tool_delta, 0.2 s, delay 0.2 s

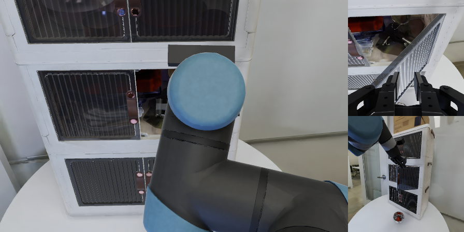R 36 429 483, 2 72 70, 100 1 -3, 21. Camera 947, 0 67 74, 100 1 0

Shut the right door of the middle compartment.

R511478514502502498500
